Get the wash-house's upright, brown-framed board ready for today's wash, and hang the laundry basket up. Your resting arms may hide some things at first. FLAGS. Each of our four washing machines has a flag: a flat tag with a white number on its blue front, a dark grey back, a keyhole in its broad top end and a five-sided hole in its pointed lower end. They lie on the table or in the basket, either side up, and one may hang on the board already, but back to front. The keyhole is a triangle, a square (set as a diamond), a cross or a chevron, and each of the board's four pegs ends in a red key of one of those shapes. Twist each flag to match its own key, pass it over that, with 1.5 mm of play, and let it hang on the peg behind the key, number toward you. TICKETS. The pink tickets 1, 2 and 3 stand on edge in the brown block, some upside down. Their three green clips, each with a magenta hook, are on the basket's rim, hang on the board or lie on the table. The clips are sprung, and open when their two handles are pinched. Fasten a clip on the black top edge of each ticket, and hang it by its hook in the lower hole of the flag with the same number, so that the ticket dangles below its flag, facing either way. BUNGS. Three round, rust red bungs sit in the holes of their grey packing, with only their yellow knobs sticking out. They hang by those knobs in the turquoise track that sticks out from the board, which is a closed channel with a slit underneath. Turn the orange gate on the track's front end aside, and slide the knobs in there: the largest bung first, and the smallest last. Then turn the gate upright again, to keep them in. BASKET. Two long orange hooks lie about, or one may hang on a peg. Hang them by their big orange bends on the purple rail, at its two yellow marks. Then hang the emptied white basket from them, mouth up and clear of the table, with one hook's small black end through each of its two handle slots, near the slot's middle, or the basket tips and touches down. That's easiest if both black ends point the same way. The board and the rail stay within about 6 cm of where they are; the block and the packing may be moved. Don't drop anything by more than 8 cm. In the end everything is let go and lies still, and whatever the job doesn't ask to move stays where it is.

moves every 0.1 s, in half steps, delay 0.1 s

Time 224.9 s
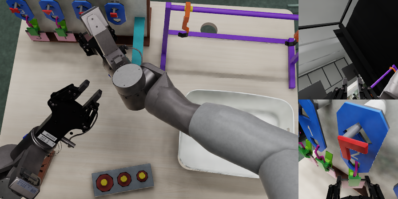C573 R463718366454549574585500552049e552651274 L478653306568446549573549452021e383644234

R496504496
R496502496
R496502496
R496502496
R496500496
hold
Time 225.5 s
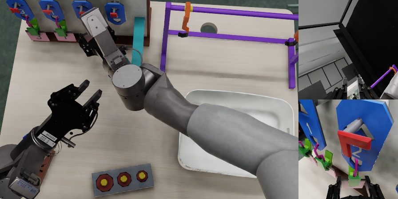C573 R462718366454549574585500552049e551652274 L478653306568446549573549452021e383644234

hold
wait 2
R500500500500498500516
R500500500500498500516
R504500502500500498512
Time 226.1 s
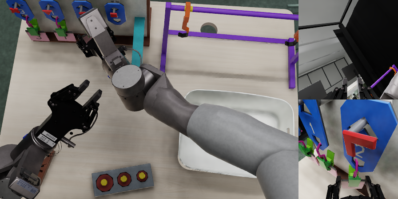C573 R462718366453549574585500553057e551652274 L478653306568446549573549452021e383644234

hold
hold
hold
hold
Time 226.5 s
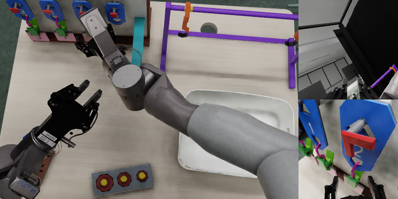C573 R462718366454549574585500553064e552652274 L478653306568446549573549452021e383644234

R507492488
R514484473
R520480469
R520480467
R520466463512504501463 L494504496496498500500
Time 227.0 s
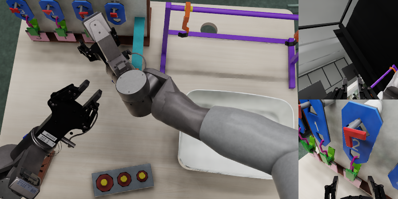C573 R465715361454550574585499553064e559652274 L478653306568446549573549452021e382643234

R518454459526506502463 L485506491490496503500
R515458449524506505475 L481508487486494503500
R521462451518510503493 L481506485488496501500
R523460453514512503500e528522472 L481508485488496501500
